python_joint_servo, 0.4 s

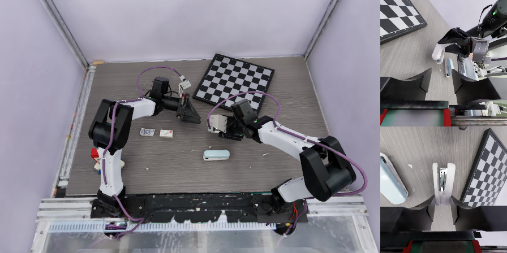R joints 28 81 43 -17 -9 -55, 295 -143 61, 42 42 -81, 91 -15 39, 39. L joints -23 120 72 9 73 -7, 333 -11 101, -16 -97 -18, -71 -1 70, 55. Camera -176 -5 948, 48 3 -87, -1 -100 -4
right.servo_j([0.495, 1.419, 0.758, -0.297, -0.163, -0.961])
right.gripper.move(0.039)
left.servo_j([-0.396, 2.086, 1.249, 0.150, 1.278, -0.127])
left.gripper.move(0.055)

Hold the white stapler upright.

right.servo_j([0.573, 1.332, 0.597, 0.058, -0.052, -1.152])
right.gripper.move(0.032)
left.servo_j([-0.408, 2.097, 1.226, 0.175, 1.267, -0.138])
left.gripper.move(0.056)
